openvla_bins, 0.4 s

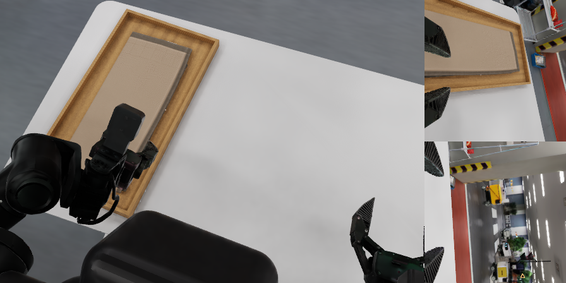R 337 101 945, 27 -84 48, 96 29 -3, 94. L -153 -5 1064, 15 -32 94, 90 43 1, 46. Camera 1087, 0 -45 -89

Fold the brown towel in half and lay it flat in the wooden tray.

128 128 128 128 128 128 255 121 133 116 125 131 125 127
